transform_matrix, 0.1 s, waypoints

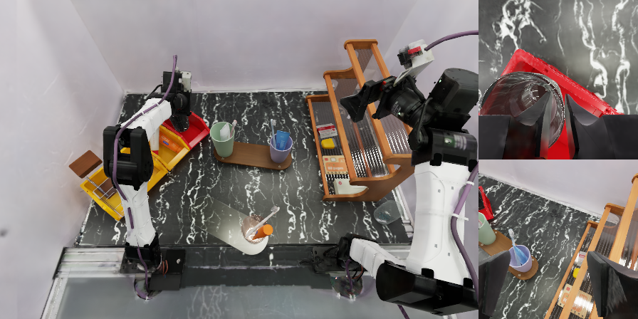R 324 -280 407, 89 42 -18, 43 -90 0, 90. L 556 239 102, 70 -4 -71, -11 -99 -5, 11. Camera -123 11 849, 51 2 -86, 0 -100 -2
right matrix: 0.165 0.429 0.888 0.324 0.073 -0.903 0.423 -0.280 0.984 -0.005 -0.180 0.407; gripper: 0.090
left matrix: 0.701 -0.110 0.705 0.556 -0.115 -0.993 -0.041 0.239 0.704 -0.052 -0.708 0.102; gripper: 0.011

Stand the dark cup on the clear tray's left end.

right matrix: 0.163 0.422 0.892 0.325 0.075 -0.906 0.416 -0.279 0.984 -0.001 -0.180 0.408
left matrix: 0.696 -0.109 0.709 0.548 -0.109 -0.993 -0.045 0.239 0.709 -0.046 -0.703 0.149; gripper: 0.000
